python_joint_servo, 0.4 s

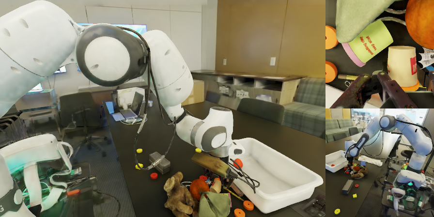R joints -13 58 12 -90 -20 147 -9, 673 -22 25, 0 0 -100, -32 95 0, 43. Camera 262 -432 552, 39 87 -30, 91 -42 -6
arm.servo_j([-0.228, 1.017, 0.205, -1.573, -0.347, 2.573, -0.158])
arm.gripper.move(0.043)

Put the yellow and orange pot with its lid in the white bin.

arm.servo_j([-0.219, 0.775, 0.205, -1.740, -0.311, 2.628, -0.015])
arm.gripper.move(0.002)
